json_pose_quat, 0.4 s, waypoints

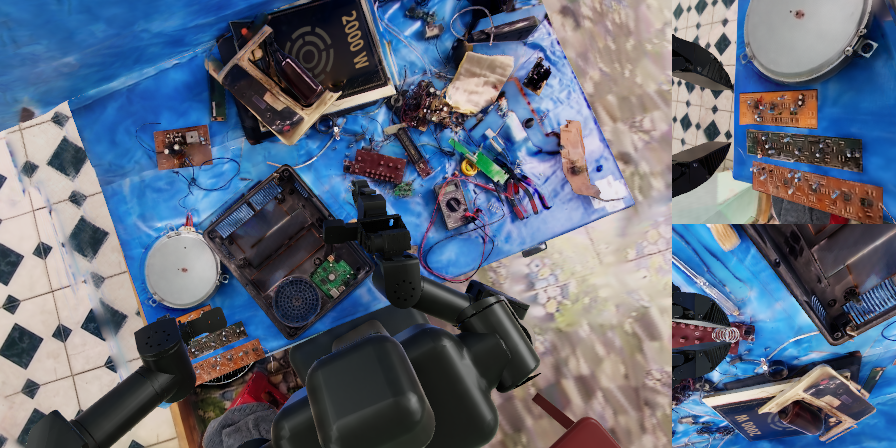R 390 -195 103, 64 -9 -76, 68 -38 62, 17. L 290 375 111, 3 27 -96, -99 13 1, 59. Camera 245 -57 1401, 7 -4 -100, -49 -87 0
{"right": {"position": [0.390, -0.195, 0.103], "rotation": [0.225, 0.789, 0.509, 0.262], "gripper": 0.017}, "left": {"position": [0.290, 0.375, 0.111], "rotation": [0.102, -0.654, 0.743, 0.095], "gripper": 0.059}}

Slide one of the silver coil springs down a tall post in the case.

{"right": {"position": [0.416, -0.136, 0.119], "rotation": [0.113, 0.790, 0.424, 0.429], "gripper": 0.011}, "left": {"gripper": 0.058}}
